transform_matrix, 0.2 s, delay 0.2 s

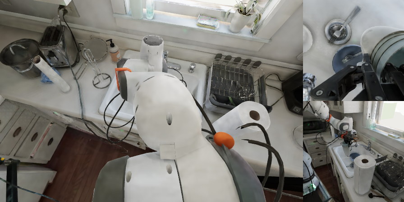R 521 40 129, 3 8 -100, -29 95 7, 10. Camera 103 36 809, 45 -3 -89, -4 -100 1
matrix: -0.956 -0.293 0.031 0.521 -0.290 0.954 0.083 0.040 -0.054 0.070 -0.996 0.129; gripper: 0.010

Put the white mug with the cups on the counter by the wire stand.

matrix: -0.967 -0.254 0.022 0.516 -0.252 0.964 0.081 0.097 -0.041 0.073 -0.997 0.160; gripper: 0.000
